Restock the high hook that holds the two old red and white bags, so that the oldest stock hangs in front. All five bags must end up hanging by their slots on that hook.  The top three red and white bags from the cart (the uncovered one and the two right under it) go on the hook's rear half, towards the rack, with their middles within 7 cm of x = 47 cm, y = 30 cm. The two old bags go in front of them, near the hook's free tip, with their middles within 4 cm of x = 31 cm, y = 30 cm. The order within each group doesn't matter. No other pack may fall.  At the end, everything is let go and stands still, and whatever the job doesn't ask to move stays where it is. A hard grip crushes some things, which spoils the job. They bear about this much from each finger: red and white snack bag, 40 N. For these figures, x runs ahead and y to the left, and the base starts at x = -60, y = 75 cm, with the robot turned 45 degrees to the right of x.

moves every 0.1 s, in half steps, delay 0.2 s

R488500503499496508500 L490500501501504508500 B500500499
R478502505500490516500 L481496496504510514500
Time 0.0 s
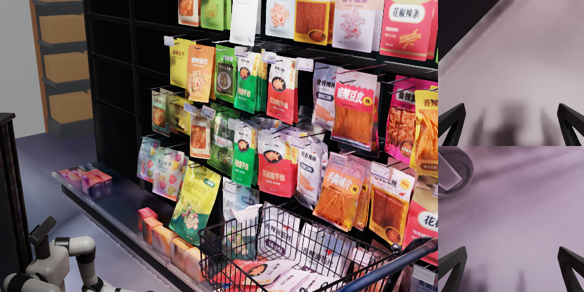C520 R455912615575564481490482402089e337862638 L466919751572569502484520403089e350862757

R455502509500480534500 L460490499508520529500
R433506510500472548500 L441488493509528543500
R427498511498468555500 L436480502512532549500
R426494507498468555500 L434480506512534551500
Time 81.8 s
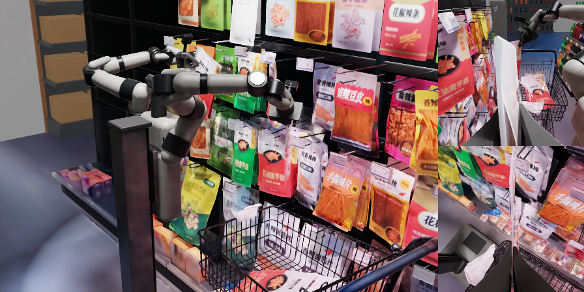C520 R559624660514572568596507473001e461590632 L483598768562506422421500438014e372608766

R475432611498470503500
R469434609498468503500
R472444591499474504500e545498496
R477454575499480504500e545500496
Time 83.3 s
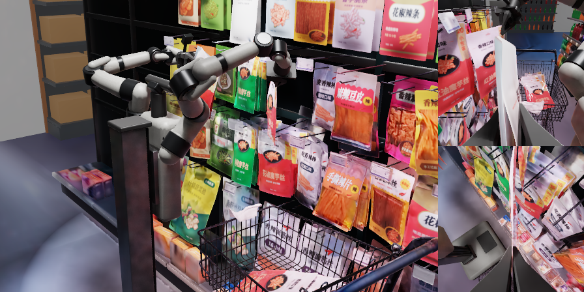C520 R553603694492574567600508503001e475588633 L483598768562506422421500438014e372608766

R499494502
hold
hold
R502496517500506503500
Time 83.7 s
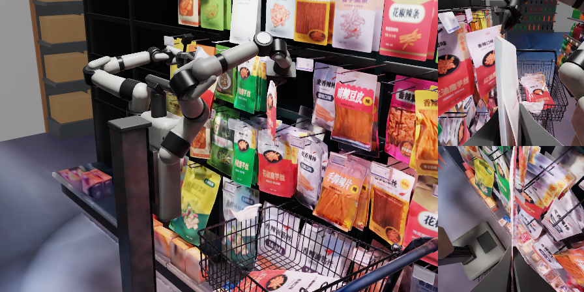C520 R553603695492573567600508503001e475588633 L483598768562506422421500438014e372608766

R503496532499512504500
R512498551496518505500
R519504559495522506500
R521504548496514505500
R528506526496508502500e537500510
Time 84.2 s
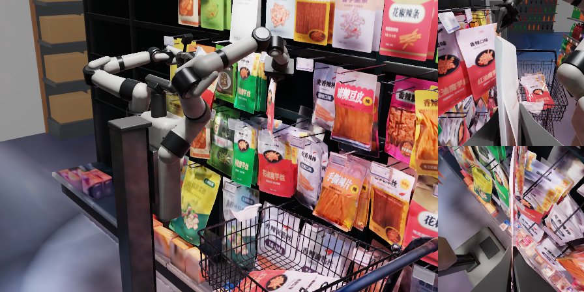C520 R552600705496573568599511494001e478587636 L483598768562506421421500438014e372608766

R530488497498500496499e532504501
R522472481501492496499
R517458470502490494499
R515458474499488494499
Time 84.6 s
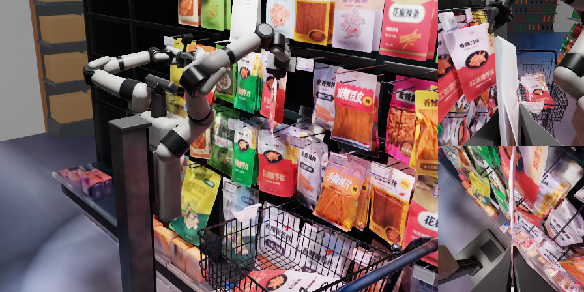C520 R556598706496573568599512493001e483586638 L483598768562506422421500438014e372608766

R492476504500480493499
R474496531502474491499
R469504559503478492499
R474502575502488494499
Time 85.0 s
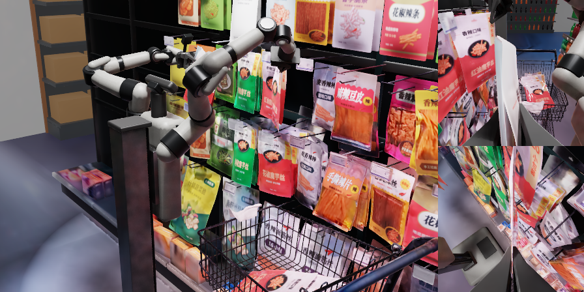C520 R556592705491573568600507505001e485586639 L483598768562506422421500438014e372608766

R487502578
R497508575e527492530
R504510568e529494532
R511508558
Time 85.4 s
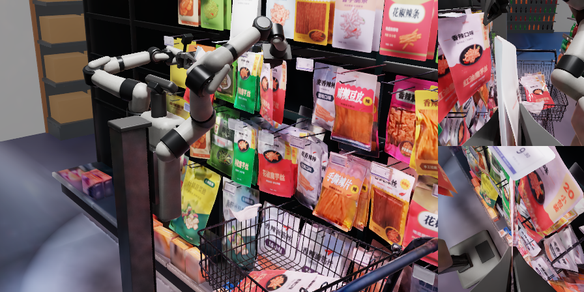C520 R549591721488572568599505513001e488586641 L483598768562506422421500438014e372608766

R517510535499506502499
R514506521
R512502507
R510500503
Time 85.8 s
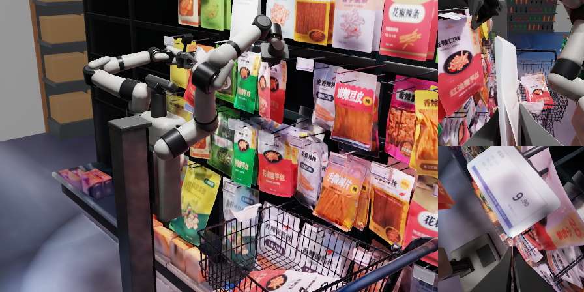C520 R550593730487571569599507512001e491585646 L483598768562506422421500438014e372608766

R507500500
R507500500
R507500500
R507500500
R506500502
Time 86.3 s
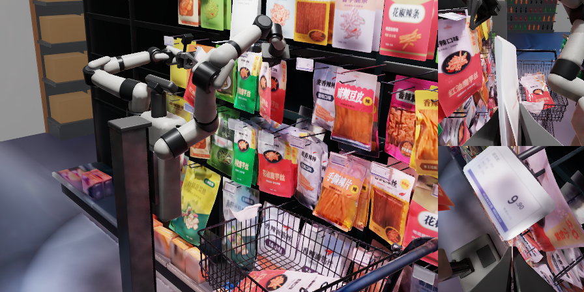C520 R550593730487572569599506512001e492585647 L483598768562506422421500438014e372608766

R504500501
hold
hold
hold
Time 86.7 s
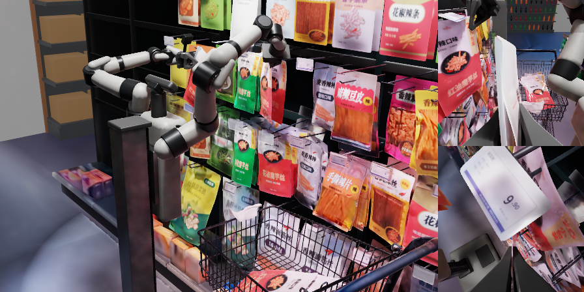C520 R551593730488572568599506511001e492585647 L483598768562506422421500438014e372608766

R502498504
R505498506503502500499
R509500512
R512504514
R514508515503502500499
R515510514504504495499
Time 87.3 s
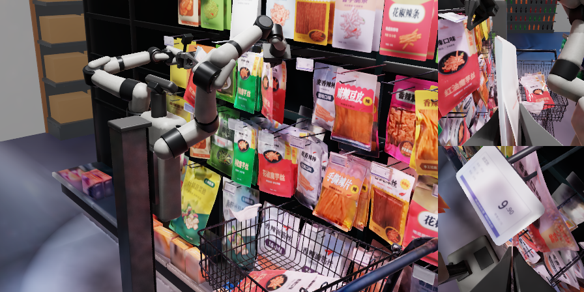C520 R552593732489571569599506510001e492585647 L483598768562506422421500438014e372608766

R510512513504504491499
R508512513507504488499
R504506511507504488499
R503502510504504491499
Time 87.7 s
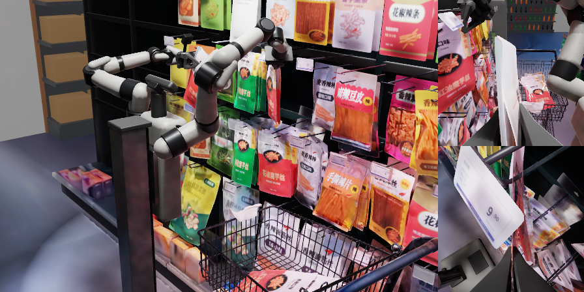C520 R556596734497570572600500505001e493586647 L483598768562506422421500438014e372608766

R504500505502502494499
hold
hold
hold
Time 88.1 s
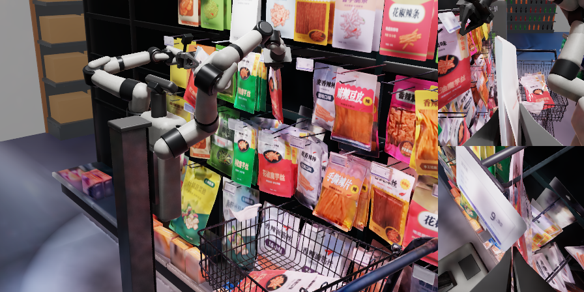C520 R556597736501569573600496503001e493587645 L483598768562506422421500438014e372608766

hold
hold
hold
hold
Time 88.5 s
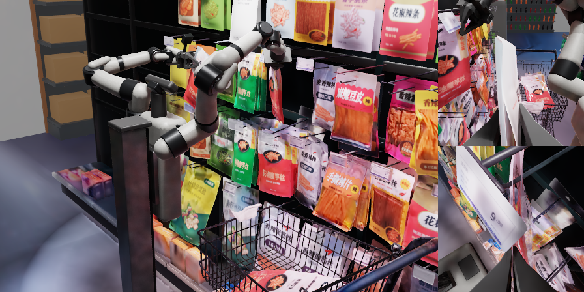C520 R556597736501568573600495503001e493587645 L483598768562506422421500438014e372608766

R500498500500500500514
R499498502500500500511
R500498500500500500509
hold
hold
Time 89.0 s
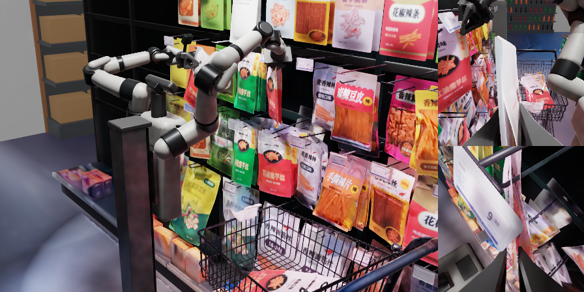C520 R557596735502568573600494503011e493587645 L483598768562506422421500438014e372608766

hold
R501490496
R503478490
R500456473
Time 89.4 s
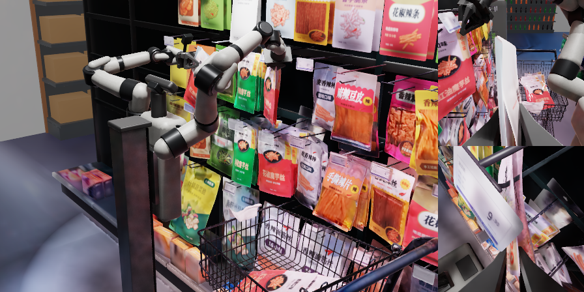C520 R557596735502568573600495503011e493586645 L483598768562506422421500438014e372608766

R497440460
R471452436
R447472418
R453514413492500507505
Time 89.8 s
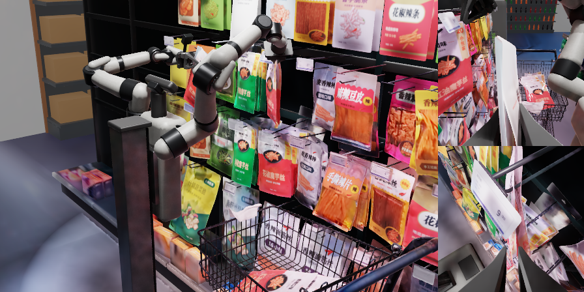C520 R555587728502567574600494503011e490587643 L483598768562506422421500438014e372608766

R479546412487498508505
R509580412480498513510e500532450
R520594413479498514507e501528461
R521594416479498514510
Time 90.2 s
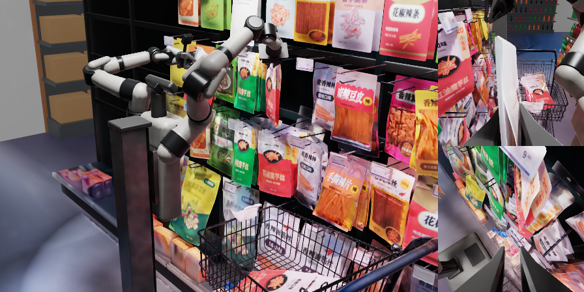C520 R551595709499574568600499503018e484590633 L483598768562506422421500438014e372608766

R522592414479498512507
R521588411480500510511
R523592405480504513507
R520590403483506512509
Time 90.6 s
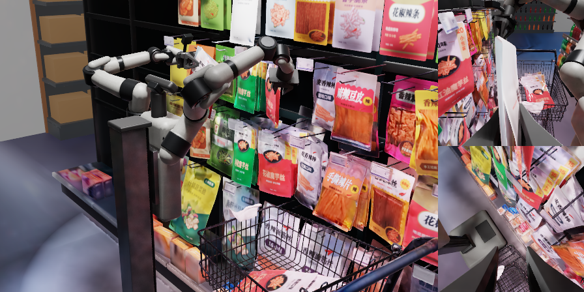C520 R557616691490581557599510503030e483593629 L483598768562506422421500438014e372608766

R518586402484510511506
R518584396487514510500
R520580393491516508500
R518580389494522508500
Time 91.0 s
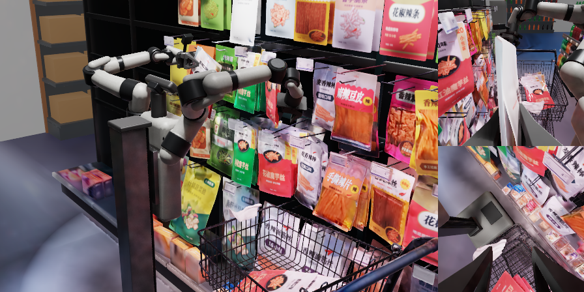C520 R561635673486586550598518497038e480594628 L483598768562506422421500438014e372608766

R516580388495524506500
R516576385496526505500
R516576382496528505500
R513578382498528506500
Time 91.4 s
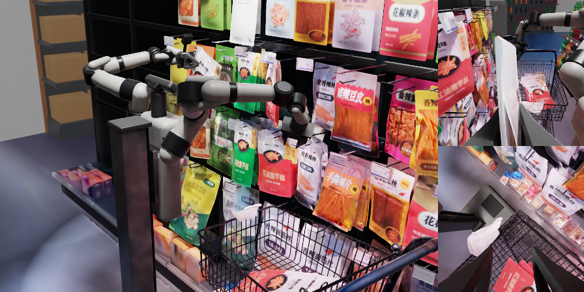C520 R563652651488585551595524482038e480595628 L483598768562506422421500438014e372608766

R513580382498526506500
R512582387498526506500
R514582391500526507500
R512584390498524506500
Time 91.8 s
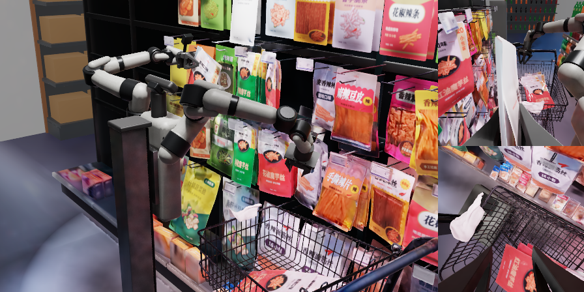C520 R565667627494586551589528465038e485599627 L483598768562506422421500438014e372608766

R510584390498522506500
R504586391491518506500
R500586390485516506500
R494584391479510504500
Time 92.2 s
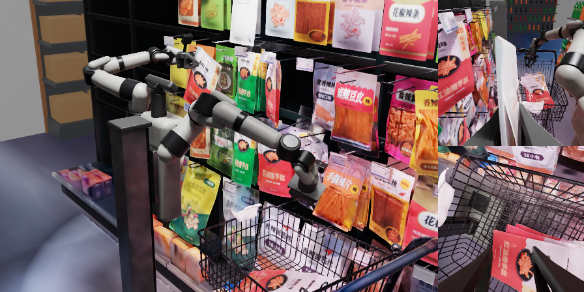C520 R567684604499587550582530451038e496607626 L483598768562506422421500438014e372608766

R485586386474504505500
R480584390466500505500
R477584393462498504500
R477570410466496505500
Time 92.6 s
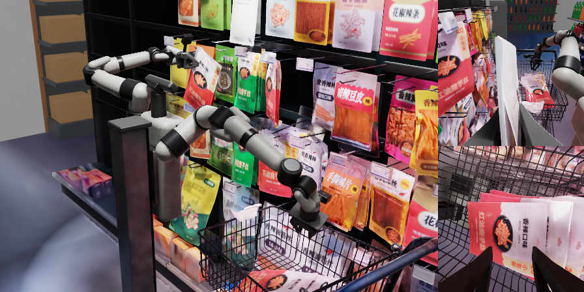C520 R565699582500594534579521443038e507619626 L483598768562506422421500438014e372608766

R477558420471496506500
R483536445480498503500
R486524462488498503500
R493510480493500502500
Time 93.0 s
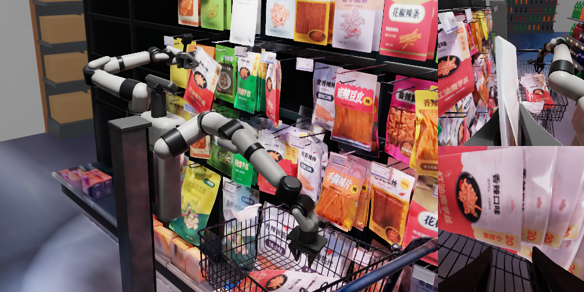C520 R562711567497599516580512442038e512628627 L483598768562506422421500438014e372608766

R496502489
hold
R499496494
R498498493
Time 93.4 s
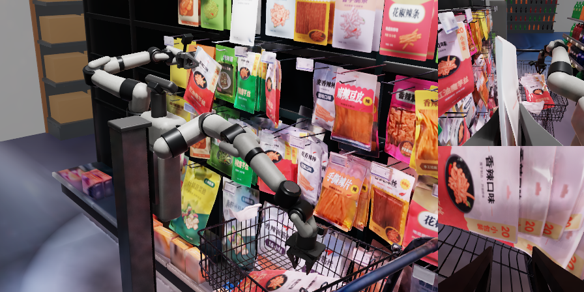C520 R561713565496599514581511442038e514631627 L483598768562506422421500438014e372608766

R498498493
R500496497
hold
hold
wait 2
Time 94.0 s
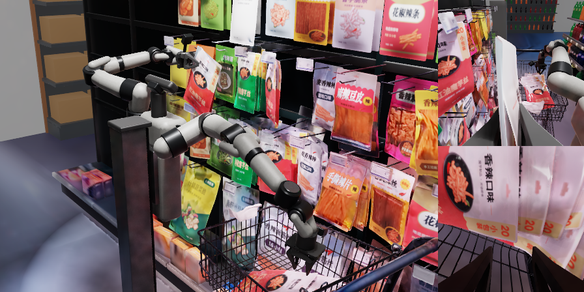C520 R561713565496599513580511441038e514631627 L483598768562506422421500438014e372608766

R500508497498498509500
R500518497496496515500
R491540498493496530500
R487556500492494541500
R490562503493494542500
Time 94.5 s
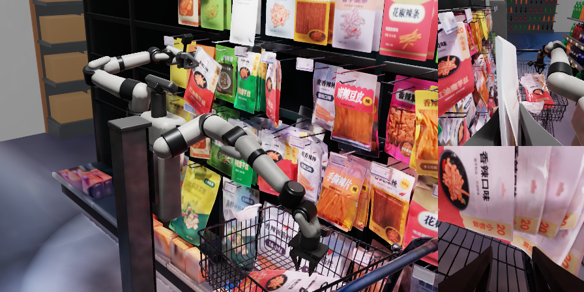C520 R562715563487599508580516443038e517637627 L483598768562506421421500438014e372608766

R480566500493496542500
R469566495492496541500
R464562491490496540500e481586476
R457556491493498530500
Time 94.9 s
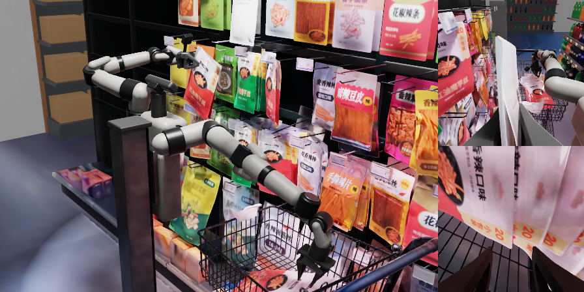C520 R564725564466594503578530445038e521651628 L483598768562506421421500438014e372608766

R450552490496500519500e487530490
R450546503500500513500
R466532512
R489510522505500496493
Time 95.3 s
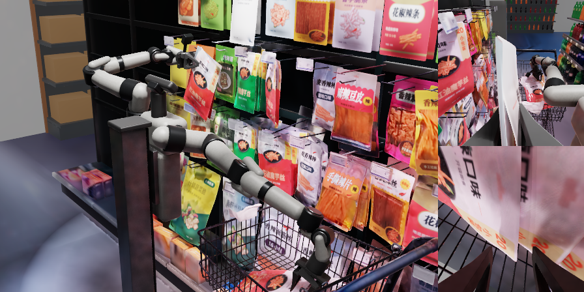C520 R554735562451587498573540444038e520659626 L483598768562506421421500438014e372608766

R489504524506500499493
R493500520504498501494
R496498515
R500496510504500498493
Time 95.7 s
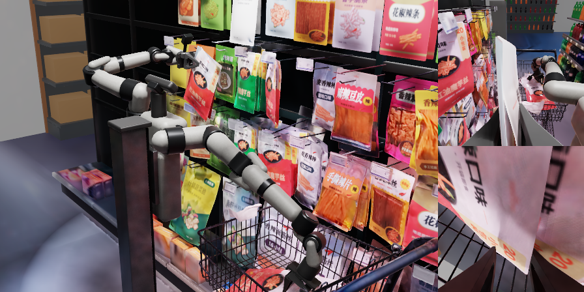C520 R550737565450587499572541445031e520654628 L483598768562506421421500438014e372608766

R501496506503500500493
R500498503502500501486
R497498500502500501486
R499496502502500501487
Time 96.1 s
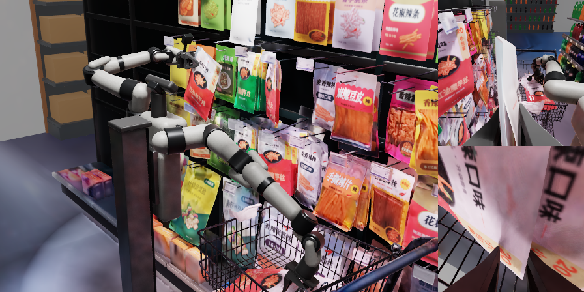C520 R551737566452588500573540445023e520653628 L483598768562506421421500438014e372608766

R498498503502500501488
R499498502502500501489
R499498502500500500493
R499500502500500500493
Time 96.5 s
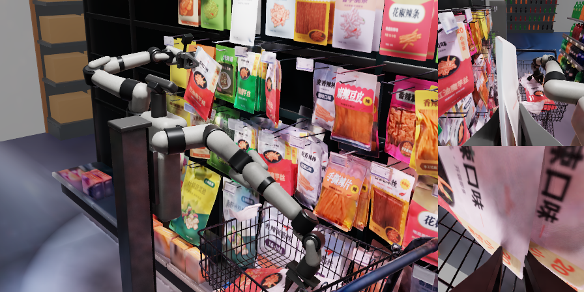C520 R551737566452587501573541445019e520653628 L483598768562506421421500438014e372608766

R498498499500500500493
hold
hold
hold
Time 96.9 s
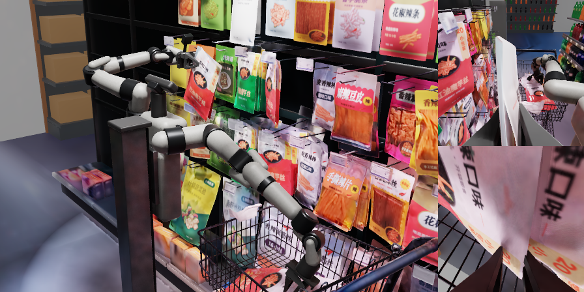C520 R551736566451587501573541445018e520652628 L483598768562506421421500438014e372608766

hold
R499490502
R498482503
R492470504500502500490
R494458505
R488446509498504499490
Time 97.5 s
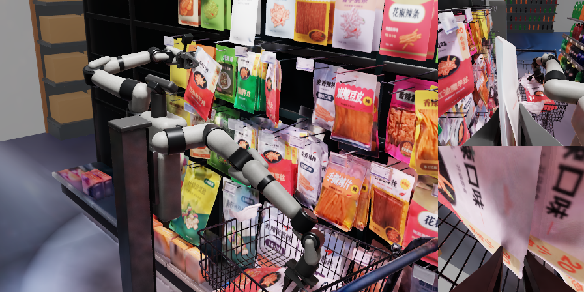C520 R549735567451587502572542445017e520648627 L483598768562506421421500438014e372608766

R486442512498504499491
R482436514498502499491
R481434516497500498492
R476432519497502498493
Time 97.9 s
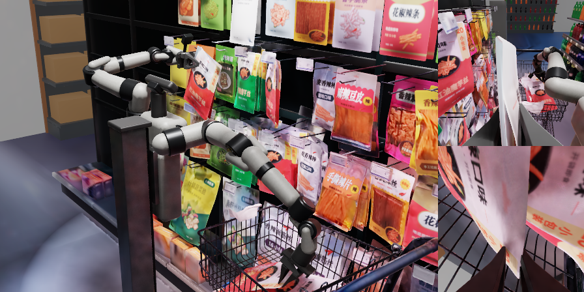C520 R546725570450587502572543445012e517635627 L483598768562506421421500438014e372608766

R473430520498502496493
R464430525496502492494
R455430531493502490494
R448430536490504487495
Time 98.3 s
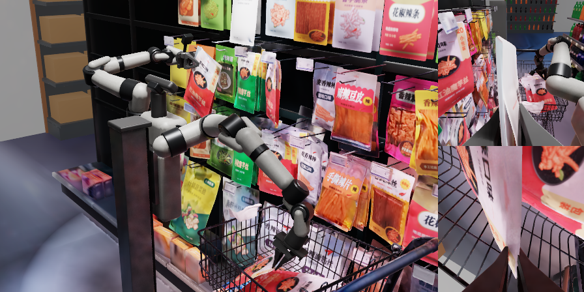C520 R540714575452588501573541445007e509618629 L483598768562506421421500438014e372608766

R444434538488504486495
R439442542488502483514
R433448543484502481496
R438462536489504484504
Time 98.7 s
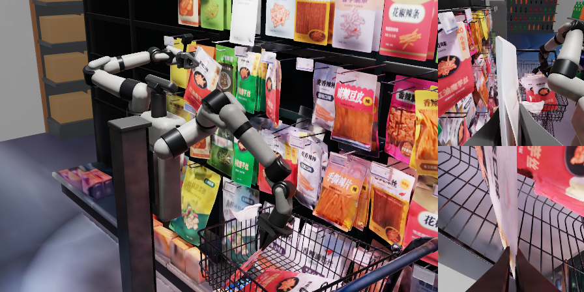C520 R530702584460592495576530442006e495601633 L483598768562506421421500438014e372608766

R448472526495504486500
R458486519505506484513
R456494522513506482508
R457504521525508474508
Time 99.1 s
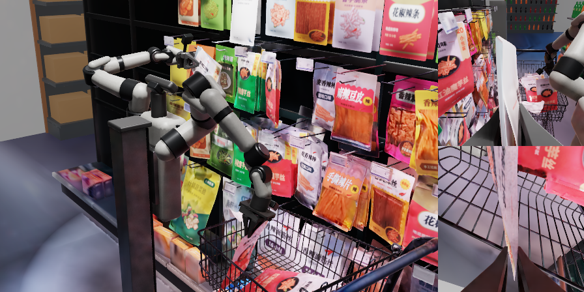C520 R520698591471595493578520440013e481591637 L483598768562506422421500438014e372608766

R461510526535510469500
R464506515538512466500
R474498505536510465500
R479496504538510466500
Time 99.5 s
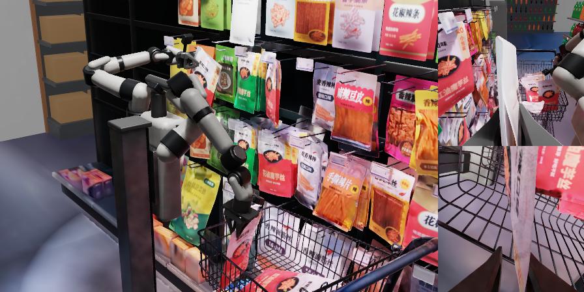C520 R512701597489598516579518441020e468592635 L483598768562506422421500438014e372608766

R484494501539510467500
R489494504541506468500
R486496505541506468500
R489496504540506470495
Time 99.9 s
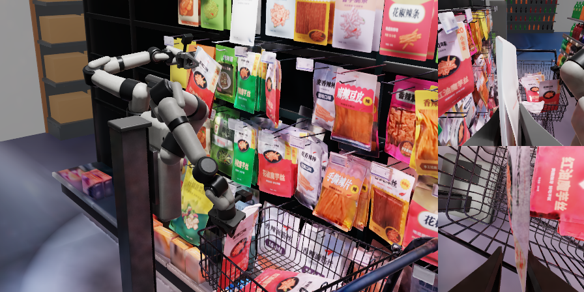C520 R508700596515590541578515439020e456599629 L483598768562506422421500438014e372608766

R489496504539506471495
R494494505528502479500
R495496504519500484500
R499496504510500493500e472524494
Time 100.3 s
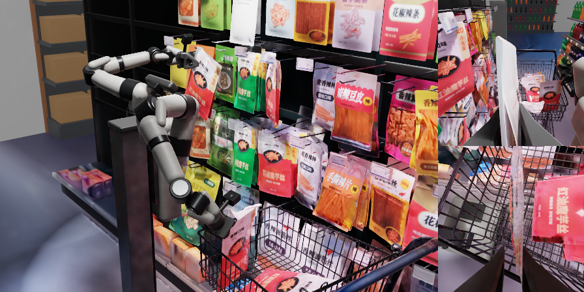C520 R506700597533573560578515439015e447609623 L483598768562506422421500438014e372608766

R495500504e481512498
R492500504
R492500504
R492500504
